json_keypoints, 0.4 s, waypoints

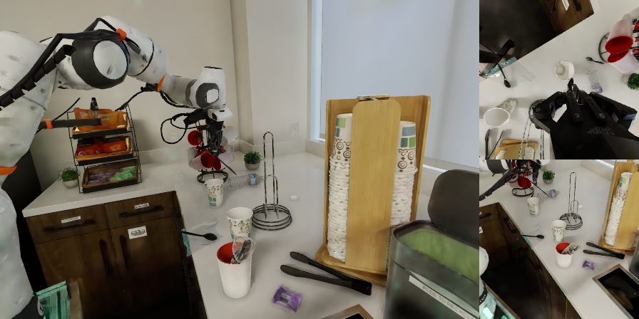R 669 351 255, 8 24 -97, 74 64 21, 11. Camera 161 -549 503, 55 79 -27, 81 -58 -7
{"arm": {"points": [659.7, 323.0, 370.9, 657.4, 341.6, 251.4, 680.0, 361.1, 257.9]}}

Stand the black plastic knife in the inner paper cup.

{"arm": {"points": [673.5, 359.7, 375.6, 654.4, 400.5, 263.9, 673.1, 408.1, 265.3]}}
